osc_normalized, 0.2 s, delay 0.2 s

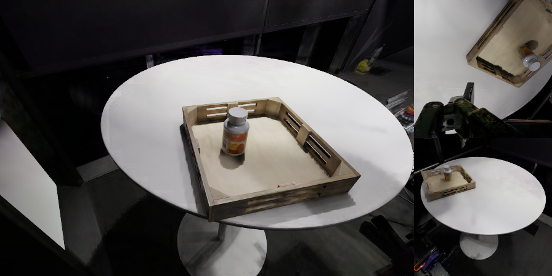R 475 23 331, 28 34 -90, -32 91 25, 88. Camera 320 521 324, 65 -42 -64, -53 -85 2

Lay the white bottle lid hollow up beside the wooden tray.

[0.043, 0.093, -0.105, 0.049, -0.087, 0.085, -1.00]
